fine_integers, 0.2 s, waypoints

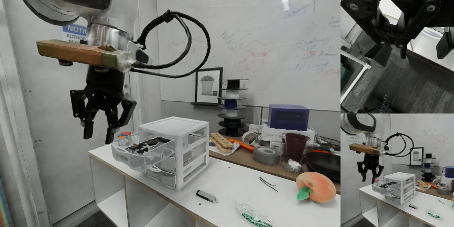R 449 -5 209, -19 12 -97, 51 -83 -20, 48. Camera 306 -336 318, 75 64 -19, 64 -77 -4
44890,-496,20871,-28463,-8204,2212,4825

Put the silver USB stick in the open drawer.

50057,-7265,20936,-26924,-13000,1501,4848
